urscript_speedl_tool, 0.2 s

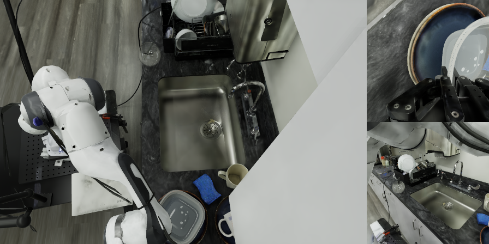R -53 1038 66, 28 90 34, 49 -44 75, 8. Camera 1152, 1 89 45, 100 -1 0

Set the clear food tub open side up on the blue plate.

speedl(in_tool([0.000, -0.038, 0.084, 0.00, -0.01, -0.07]), a=5)
rq_move(255)
